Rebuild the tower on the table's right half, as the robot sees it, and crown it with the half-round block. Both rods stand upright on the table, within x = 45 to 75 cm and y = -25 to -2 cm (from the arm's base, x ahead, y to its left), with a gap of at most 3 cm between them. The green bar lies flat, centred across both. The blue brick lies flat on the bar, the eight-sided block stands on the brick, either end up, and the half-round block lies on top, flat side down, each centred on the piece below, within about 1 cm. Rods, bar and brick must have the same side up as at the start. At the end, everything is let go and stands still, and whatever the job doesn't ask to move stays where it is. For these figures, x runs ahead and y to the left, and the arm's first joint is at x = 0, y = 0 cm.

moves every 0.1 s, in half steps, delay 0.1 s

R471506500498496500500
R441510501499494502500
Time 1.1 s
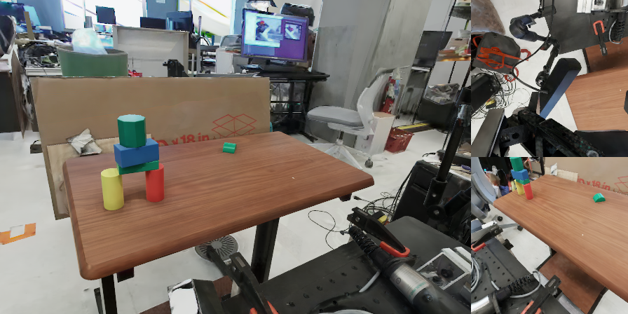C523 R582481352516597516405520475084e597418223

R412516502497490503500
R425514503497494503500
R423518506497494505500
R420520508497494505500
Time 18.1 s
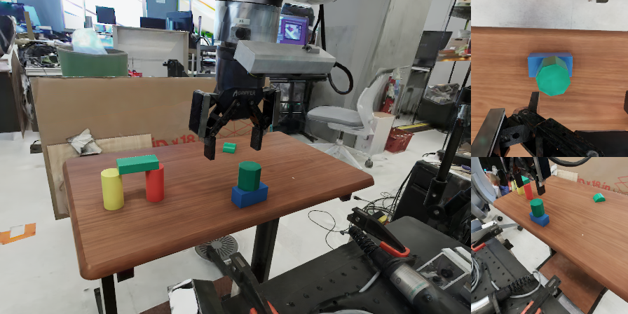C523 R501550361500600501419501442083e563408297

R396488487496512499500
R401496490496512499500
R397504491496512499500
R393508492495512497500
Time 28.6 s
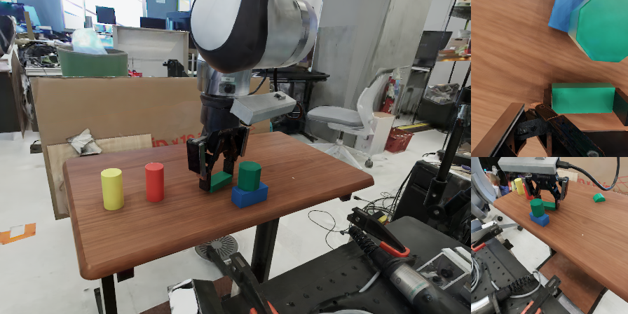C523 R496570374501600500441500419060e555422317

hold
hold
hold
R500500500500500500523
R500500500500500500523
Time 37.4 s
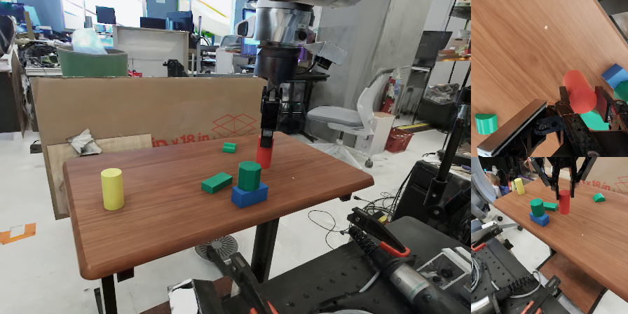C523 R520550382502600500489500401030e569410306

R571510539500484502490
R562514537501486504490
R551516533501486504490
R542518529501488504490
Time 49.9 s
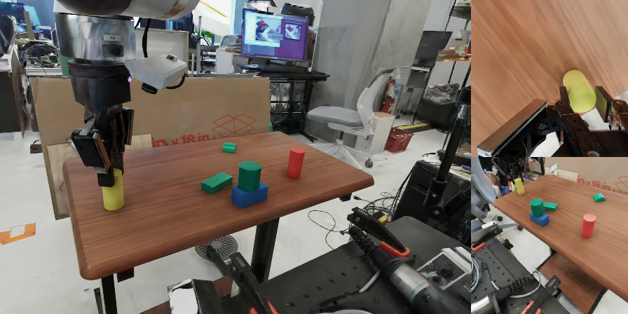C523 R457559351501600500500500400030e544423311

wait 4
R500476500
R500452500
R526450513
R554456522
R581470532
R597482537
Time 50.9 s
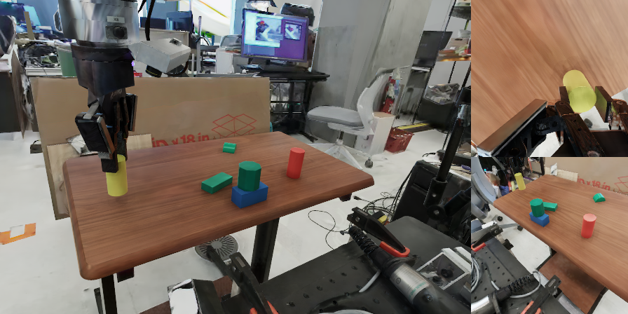C523 R459553354501600503500503400030e547420309

R601488536494500501490
R596488533495498503490
R590490533495498503490
R588490533495498505490
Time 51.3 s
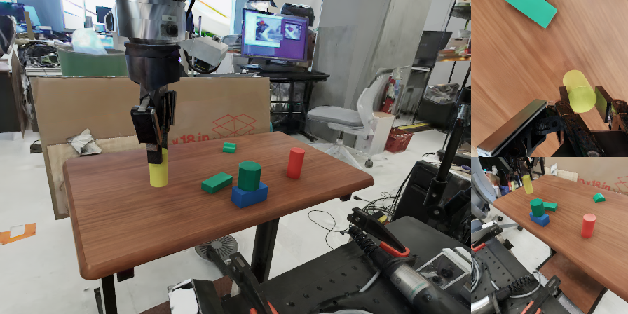C523 R474552361503600501499501400030e553416308

R584490534497498505490
R584492536497498505490
R585492538497498505490
R585494540497496505490
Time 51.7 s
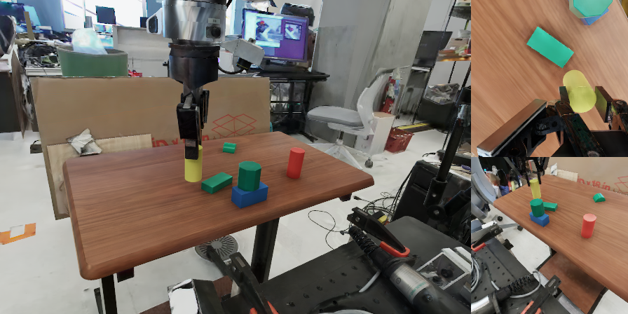C523 R488551366503600500498501400030e559414307

R560494527499496506490
R558496528499498506490
R562496529499498506490
R572496537499498504490
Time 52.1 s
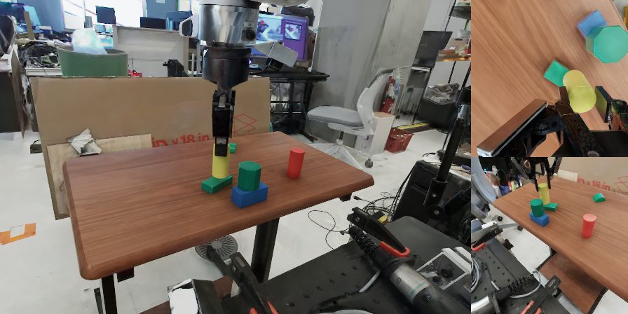C523 R499552371503600500499500400030e563412307

R582498543
R585500546499498506490
R585500546499498506490
R580504543499498506490
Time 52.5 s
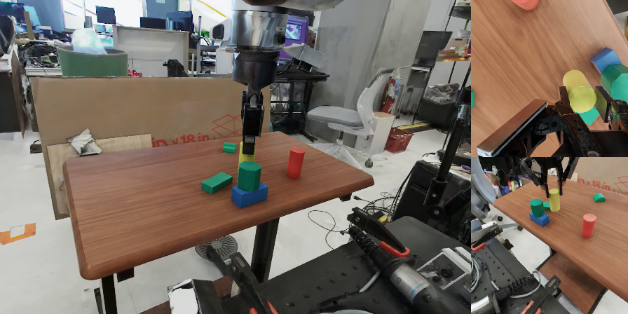C523 R511552377503600500499500400030e566411307

R571504539499498506490
R559506532499496506490
R545504526499496506490
R534504523499498506490
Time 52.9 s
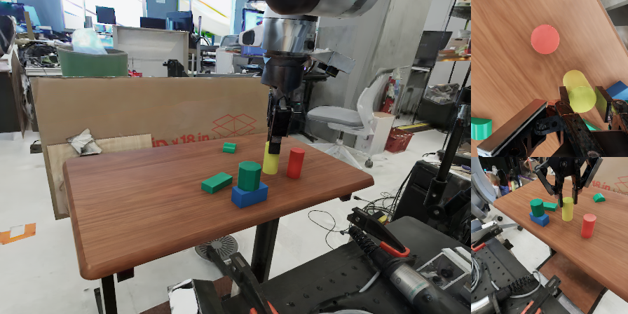C523 R523553383503600500499500400030e569411308

R521502518
R509508512
R500514508
R495520505
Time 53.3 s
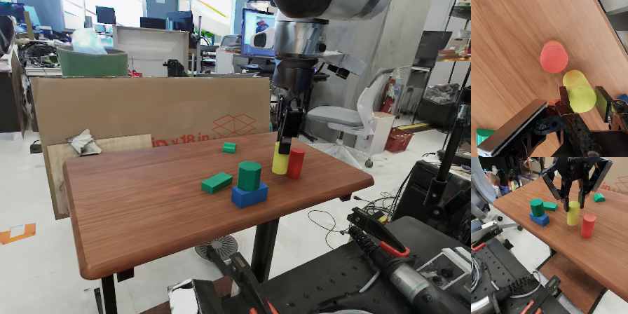C523 R527554384503600500498500400030e571411308

R494524508
R494528510
R494530512
R494528512
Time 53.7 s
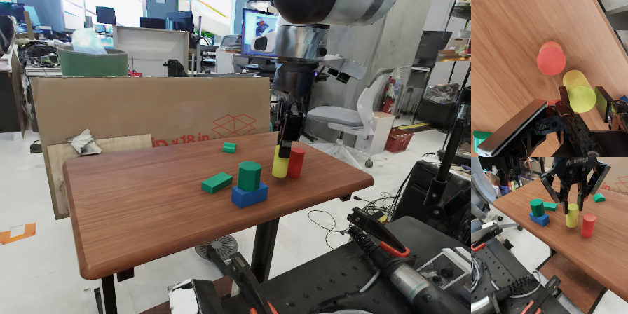C523 R528555384502600500498500400030e571412309

R493522512
R493516512
R493512514
R493510514
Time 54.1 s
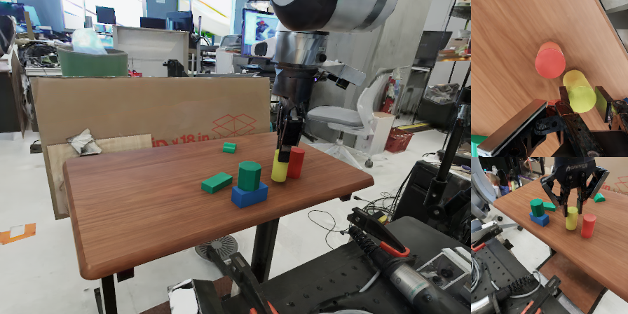C523 R528557384502600500498500400030e570412310

R493508514
R495508513
R494506512
R496504509
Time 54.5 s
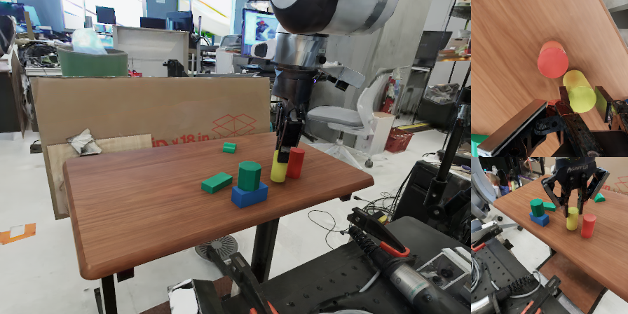C523 R527558384501600500499500400030e570413311

R496502507
R497500503
hold
hold
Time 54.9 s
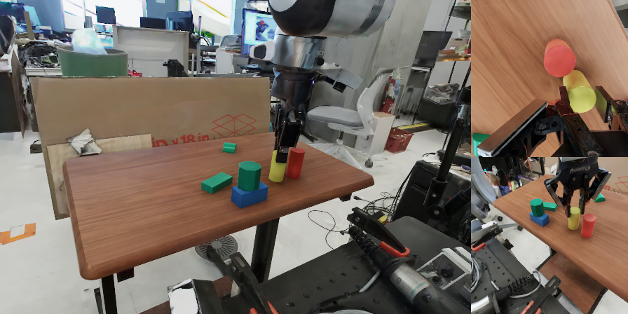C523 R527559386500600500500500400030e570414312

R499498496
R501498496
R501498496
R501498496
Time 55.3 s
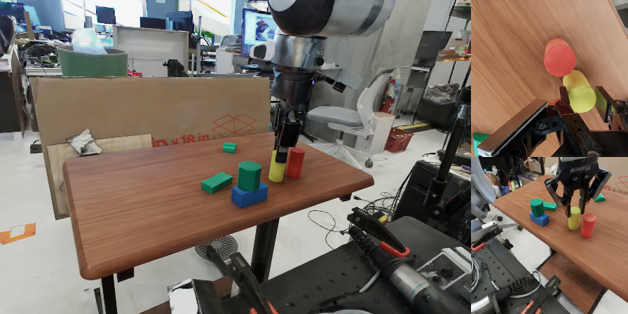C523 R527559386500600500499500400030e570414312

hold
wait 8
R501498498500498498540
R501496498500498498540
R501470498500500498540
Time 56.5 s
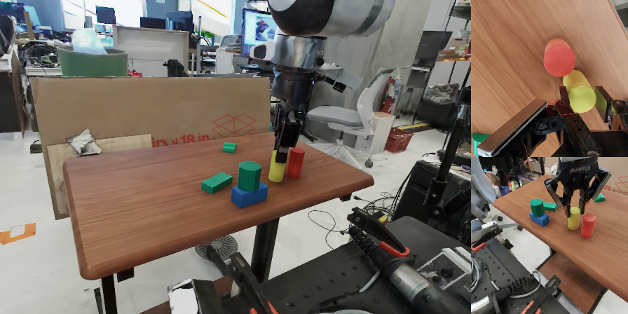C523 R527559386500600500500500400033e570413312

R501444498500500498540
R477432489500512500538
R453430482502524500529
R452448480502526500521
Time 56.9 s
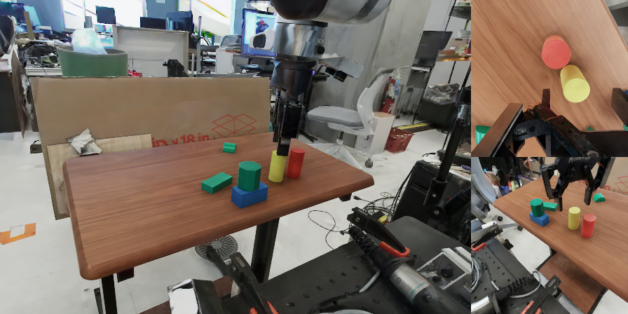C523 R525553385500600499498499400067e570412309

R436470474500532498512
R427490470500538498500
R439500475500534498500
R433516477500536500500
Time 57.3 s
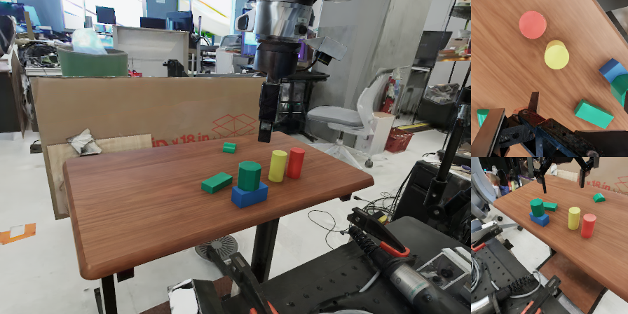C523 R516548380500600500484500401083e568410304

R430528481500540498500
R440532489500534498500
R439552494500536498500
R441568501502538500500
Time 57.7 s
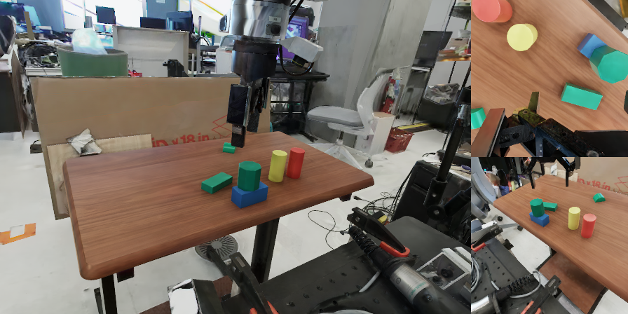C523 R507549374500600499468499405083e565410304

R449566510502534500500
R458574514504532499500
R465572518504528499500
R470568521504526499500
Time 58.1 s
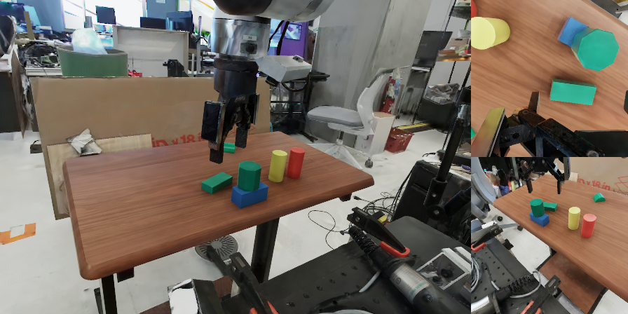C523 R501557371500600498454498411083e561414308

R474562520504524499500
R476552520504520499500
R482544521504514499500
R487540522504508499500
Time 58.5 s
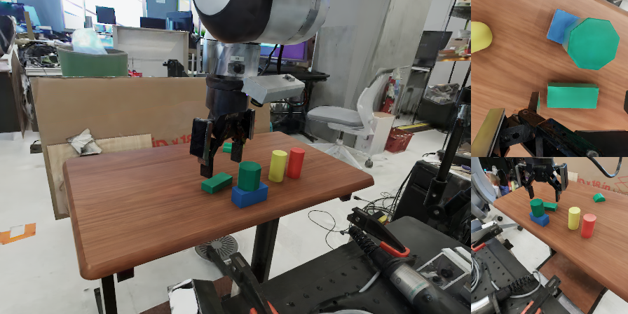C523 R498563371500600498445498417083e558417312

R489536523504504499500
R491536525
R491538523
R491538523506504499500
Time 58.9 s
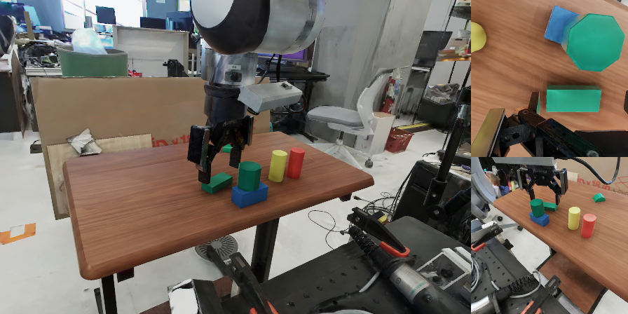C523 R498566371500600497444498417083e557419314

R490532521506504499500
R490526519
R490520519
R490518521
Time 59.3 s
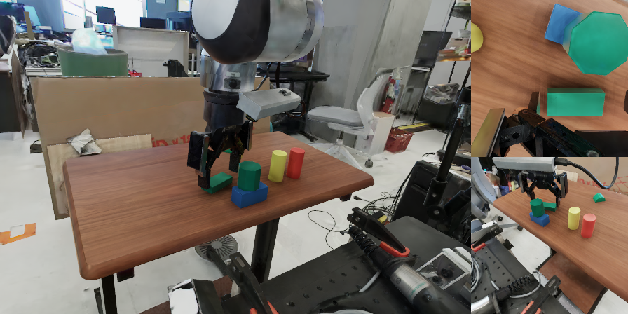C523 R498568371500600498443498418083e556420315

R492516520
R492518520
R493516516
R494514512
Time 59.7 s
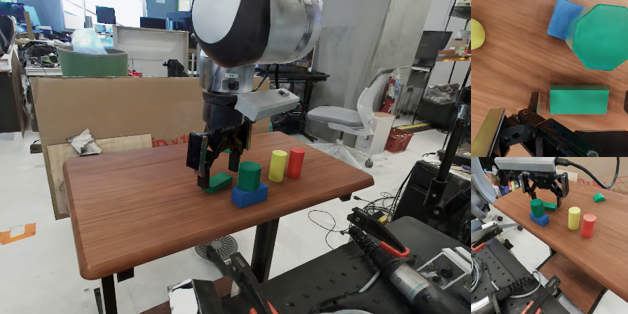C523 R497569372501600499443500418083e555421316

R496508507
hold
hold
R501496498
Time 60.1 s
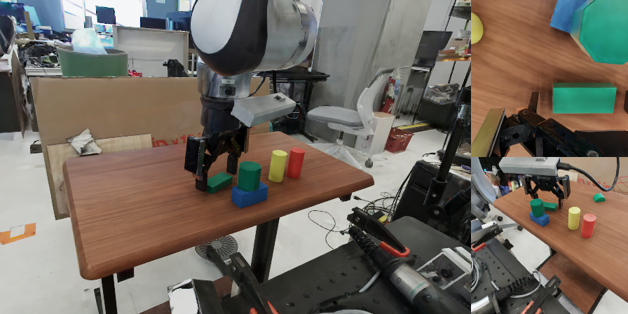C523 R496571374501600500442500418083e554422318

R503496497
R503496497
R503496497
R503496497
R503496497
R503496497
R503496497
R503496497
R503496497
R503496497
R503496497
R503496495
R503498497
R503498497
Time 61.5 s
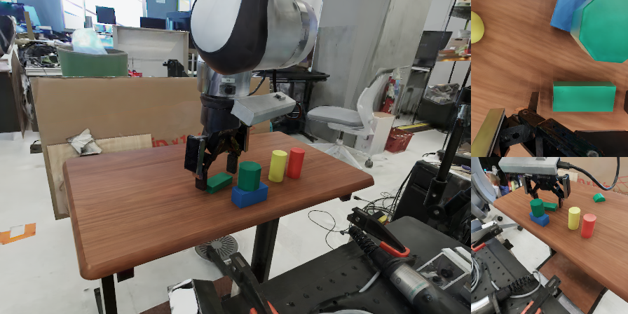C523 R496571374501600500442500418083e554422317

hold
hold
hold
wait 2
R500502500498500500460
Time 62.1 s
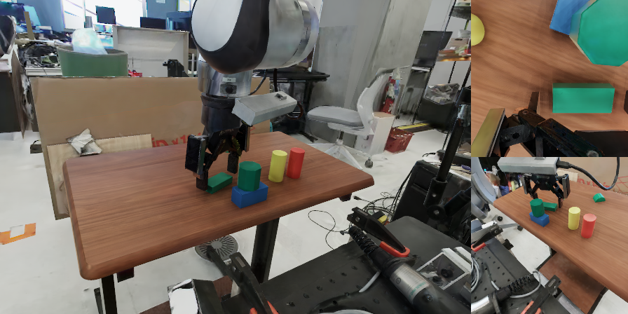C523 R497570373501600500442500418083e554422317

R500502500498500500460
R500502500498500500460
R500502500498500500460
R498502500498500500460
